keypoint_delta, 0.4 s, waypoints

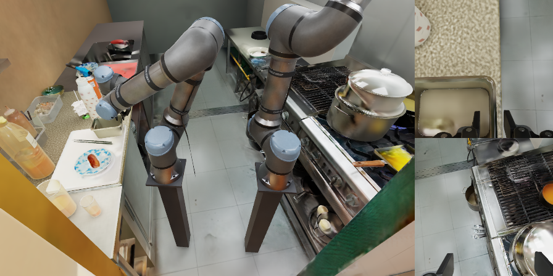R 540 71 932, 3 88 47, 100 0 -6, 88. L -474 673 877, -16 95 28, 98 11 19, 29. Camera 800, -1 69 73, 100 2 0

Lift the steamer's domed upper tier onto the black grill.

L500470498505500502496499500
